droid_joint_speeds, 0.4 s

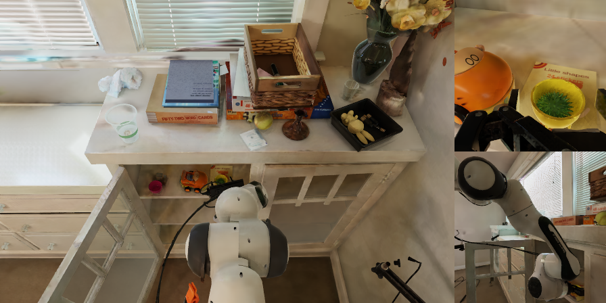R joints -17 57 2 -93 154 140 11, 768 -153 42, 93 5 -38, 5 -100 0, 83. Camera 96 -23 1143, 59 -14 -79, -23 -97 0

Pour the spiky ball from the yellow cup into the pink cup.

[-0.01, 0.00, 0.01, 0.00, -0.01, 0.00, -0.01, 0.07]
